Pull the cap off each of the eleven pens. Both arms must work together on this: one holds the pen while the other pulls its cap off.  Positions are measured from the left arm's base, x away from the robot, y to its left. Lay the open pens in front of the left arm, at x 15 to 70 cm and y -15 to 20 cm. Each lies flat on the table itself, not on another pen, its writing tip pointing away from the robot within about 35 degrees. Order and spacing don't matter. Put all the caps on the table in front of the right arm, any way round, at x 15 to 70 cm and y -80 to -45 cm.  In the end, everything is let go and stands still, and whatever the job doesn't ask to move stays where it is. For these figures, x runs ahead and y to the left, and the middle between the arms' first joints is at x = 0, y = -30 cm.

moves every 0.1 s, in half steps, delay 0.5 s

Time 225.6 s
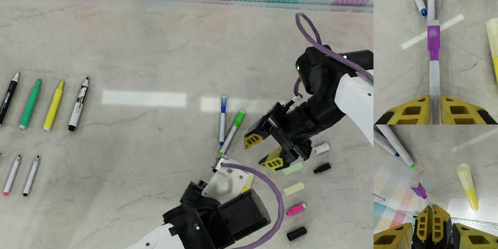C569 R528669302440575472567529432036 L509676287511582557587520454008

R456476494505492520500 L492438506520510501493
R456478492505494518500 L494440504518508497493
R462482494505496516500 L500440506516506493493
R466484494503498514500 L510440507515502489493
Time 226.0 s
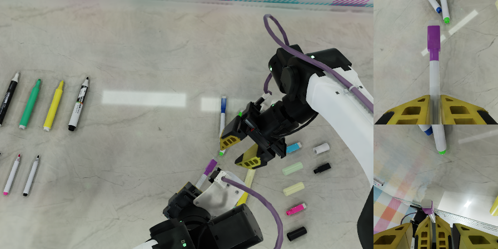C569 R517669301435568467571539441036 L501670285504577564574540446008

R472486491503500512500 L516442509515500485493
R473486489500500510500 L516444509513500485493
R473482489500502510500 L516444509513500485493
R474476491502502510500 L516444509513500485493
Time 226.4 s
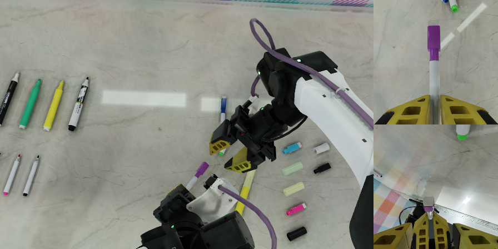C569 R512668299433565464572543445036 L497669284501575566567549444008

R476474493502504508500 L516450507511500485493
R478468497502504508500 L514464507507500488493
R482466499502504508500 L510476509506498490493
R486464499504504506500 L508484510504498492493
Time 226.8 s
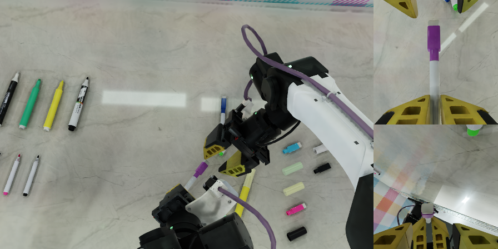C569 R509670297433564463572544446036 L497668284501574567566551444008

R488464499502502506500 L508488510504498494493
R490464496502502506500 L508490508504498494493
R490462496502502506500 L508490508504498494493
R490464498504502506500 L506492506
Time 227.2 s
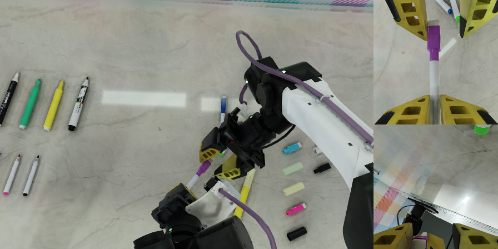C569 R507672296432564463572545446036 L498663284504572570567550445008

R492468498502502506500 L504496502
R494480498
R498494498
hold
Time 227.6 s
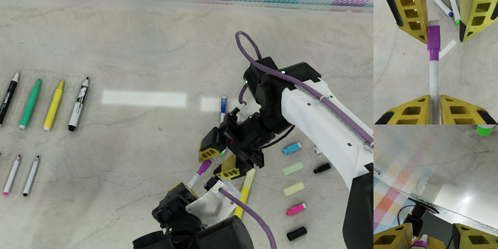C569 R507671296432563463571545446036 L498662284505571570567550446008

R502504498 L500504498
R502504500 L500504498
R502504500 L500504498
R502504500 L498506496
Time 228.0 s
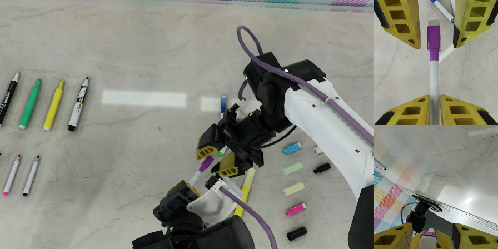C569 R506667296430562465570548447036 L499661285506569572569550447008

R502504500 L498506496
R502504500 L498506496
L498506496
L498506496
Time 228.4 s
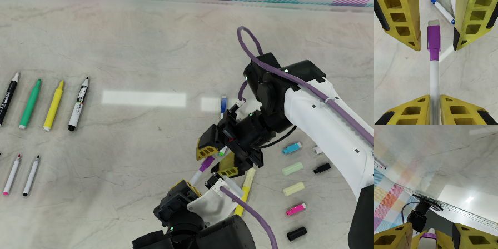C569 R505667296430562465569548446036 L499661285506569572569549447008

L498506498
L498506498
L498506498
L498506496
L498506498
L498504498
L496504498
L498504498
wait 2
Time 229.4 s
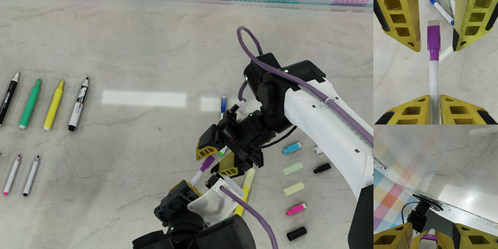C569 R505667296430562465569548446036 L500661285506569572569549447008

R500502500500500500465
R500502500500500500465
R500502500500500500486
R500504500500500498489
R500504500500500498489
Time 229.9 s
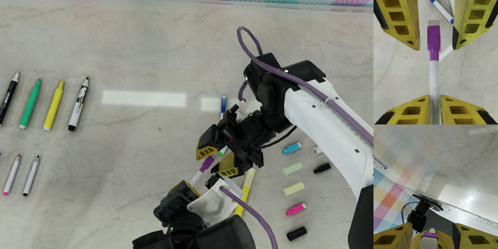C569 R505667296430562465569548446036 L499661285506570571569549447008

R502502500500500498489
R510500507502502500490 L490502494498500506493
R519498515 L479506487497500512493
R525496523508504498490 L469508480493500520493
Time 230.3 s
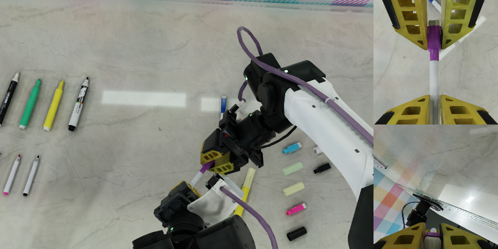C569 R505667296430562465569548446012 L500661284506570571569548446008

R536494532514506495490 L459508472489498527493
R544492544520508495490 L448512463488498535493
R553490555528508493490 L440518455484500539493
R566490541523510489490 L421518474487494527493
R565488519519510487490 L416510494492490506493
R572486500513512483490 L404506507496484492493
R578484498511516479490 L401502515495482480493
R582484500509518478490 L415498522497482472493
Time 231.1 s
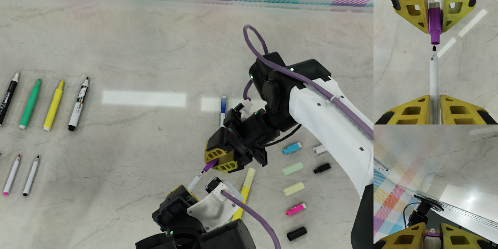C569 R509667298429563467568547444012 L497662281501573568565551444008

R582488500505520476490 L427500522498484466493
R584492498501522472490 L433504521498484464493
R586494494499524470490 L435504519498486464493
R587492488496526468490 L437504521498486464493
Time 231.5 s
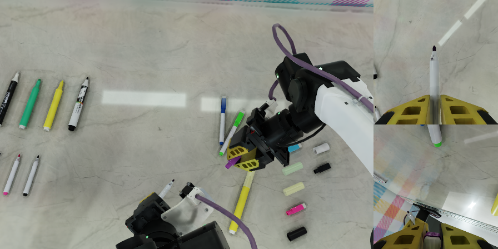C569 R520669299432568472567542439012 L483664280491576564564554445008

R587492486494526468490 L439502521498488462493
R589492486494528468490 L439502523498488462493
R589494484492528468490 L441502523500490462493
R589498480490526468490 L445504523500490462493
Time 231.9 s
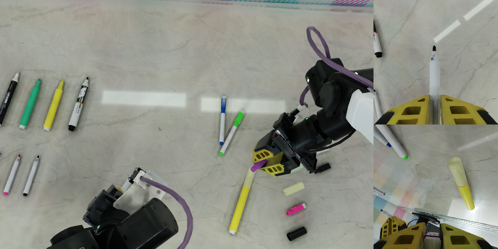C569 R533669297437574477564533431012 L466665283492578562577544454008

R589500480490526466490 L447506523502492464493
R587508478490524468490 L447512523502494464493
R585514476488524469490 L449516525504496464493
R579528480491522470490 L455526524506498466493
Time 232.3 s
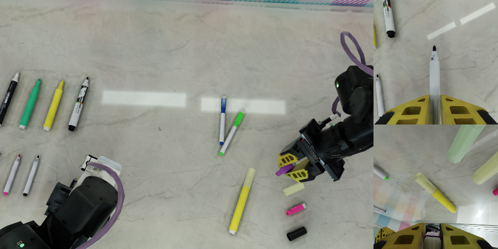C569 R546670295444581481557521421012 L450665286495581559589530465008

R571534484493520470490 L467530526508502468493
R552526495499514476490 L489520525511508475493
R538528506505508482490 L503524524511510481493
R531528513507506486490 L509528522511512485493
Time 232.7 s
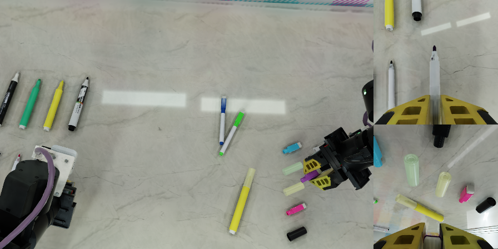C569 R559673291452586482548509413012 L435668288499583556596516478008

R527532513507504488490 L505534520511510487493
R525526513505504488490 L505526518511508489493
R521526513506502490490 L509516520514508491493
R519526511504502492490 L511510519514508491493
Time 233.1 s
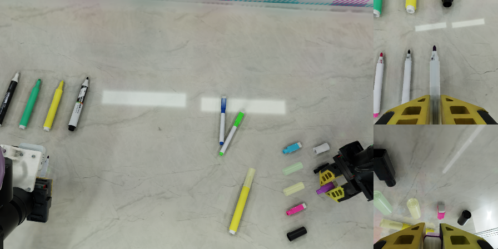C569 R568678287458589479540498408012 L426674290504584555599505486008

R516528509502502492490 L511514517512508493493
R516530507502502492490 L511516513512508493493
R514528507502500492490 L511514511510508496493
R514528505500500492490 L511512511510508496493
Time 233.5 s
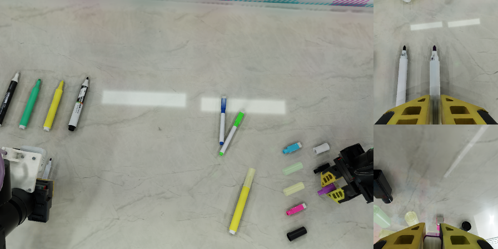C569 R570681287460590482539498408012 L425680290507584554599501486008

R514528507500500492490 L511510511512508495493
R514524507500502494490 L508508510510508496493
R514520505502502494490 L510504507510508496493
R514516505502500494490 L510498509510506496493
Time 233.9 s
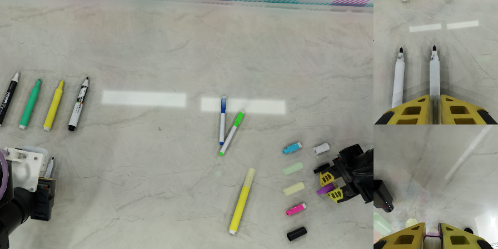C569 R570684287461590483539499408012 L425682291508583555599500486008

R514514505500500494490 L510498509510506496493
R512510507502500494490 L510500506508506496493
R512510507502500494490 L510500506508506496493
R512508507502500494490 L508500506506506496493
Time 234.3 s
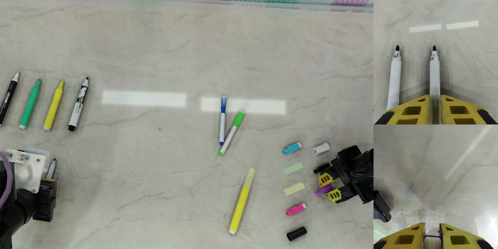C569 R570686287461590483539499408012 L425684291508583556599500485008

R510506506 L506498506506506496493
R506504504 L504496506
R502500504
R500498504
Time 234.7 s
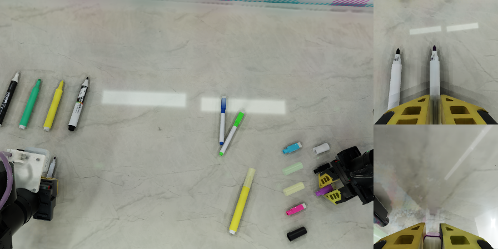C569 R571686287461590483538499408012 L425684292509582557599500485008

hold
hold
hold
hold
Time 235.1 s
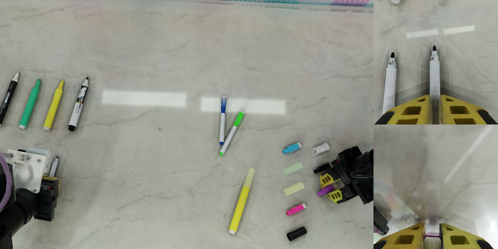C569 R572688288463591483539498408012 L426684292512580559598499482008

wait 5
R500498502500500500514 L498502498498498500514
R500498502500500500510 L498502498498498500510
R500500500500500500508 L498502498498498500507
hold
hold
hold
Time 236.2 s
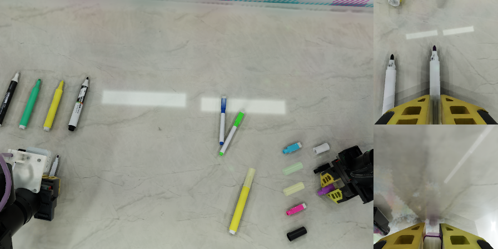C569 R572687288463592483538498408012 L426684293512580559598499482009

R498488498 L500488498
R498476498 L500472498
R496450498 L504444500
R494426496 L508414508
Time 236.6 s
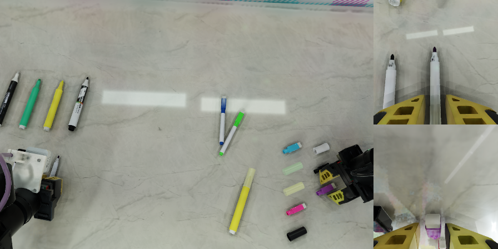C569 R572687288464592483538498408022 L426684293512580559598499482018

R484408495500494506500 L526404509504500500500
R472398491503488514500 L542414498500502500500
R449404490505480520500 L563440483494504502500
R429414489507474528500 L567454479492500502500
R419434490507474528500 L571466480496498502520
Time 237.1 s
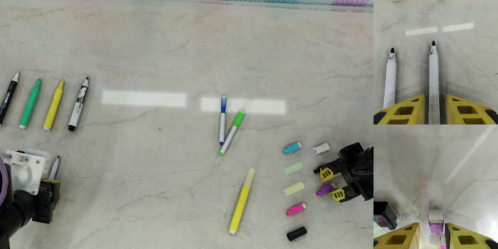C569 R572685289464592483538498407022 L426681291512581558598498482018

R420446492507476528500 L569468487500494502520
R436456493507480524500 L572472490502492502511
R450464494507486520500 L574474496504492502500
R468470494505490514500 L574482500504490502500
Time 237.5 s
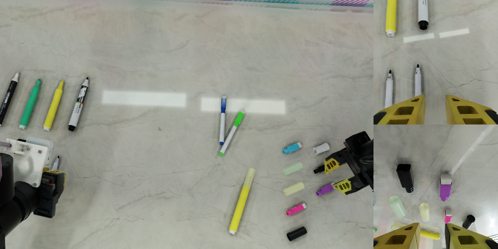C569 R570675291461591483541501409022 L434669292515579559597498477018

R480474493505492512500 L572486500502490502500
R484476493504494510500 L574484500504490502500
R486478495504494508500 L576480502506492502500
R488478495504494508500 L578482500506494502500
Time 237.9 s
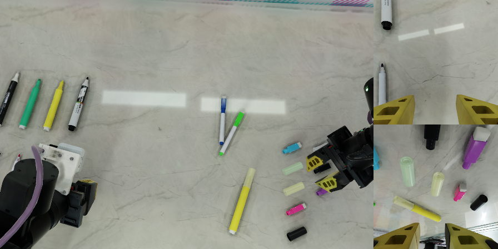C569 R559671292455587480550506413022 L448667289518581556596497473037

R488478495504494508500 L578484500506494502500
R490480494504496506500 L578484498506494502500
R492482496504496504500 L580484498506494502500
R496484498 L580484498506494502500
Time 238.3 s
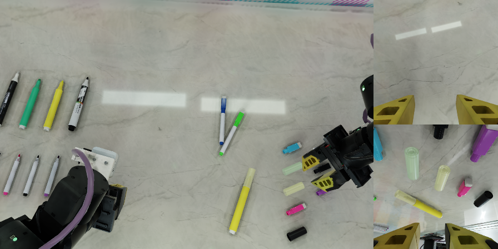C569 R557670292453586480551508414022 L461667287518582555596498472037

R498488500 L580486498506494502500
R500494500 L580488496506496502500
L580488494506496502500
L580488492504498502500
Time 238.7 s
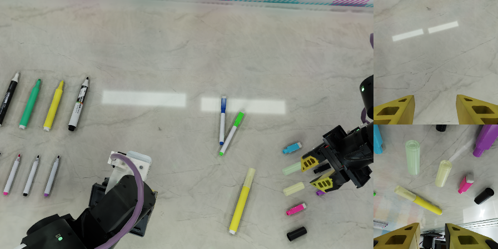C569 R556669291451585479552509415022 L475667285519582554595498470037

L580488492504498504500
L580492492504498504500
L580496490504498506500
L578504488504498506500
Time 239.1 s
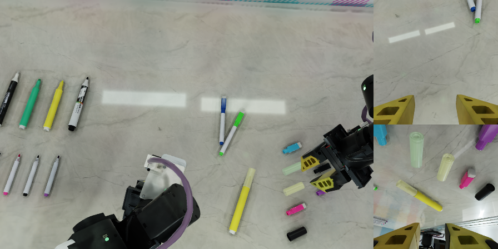C569 R556667291451585480553511416022 L489667284520581554595497468037

L578508488504498506500
L570516489504498506500
L558520489506498506500
L544518492506498506500
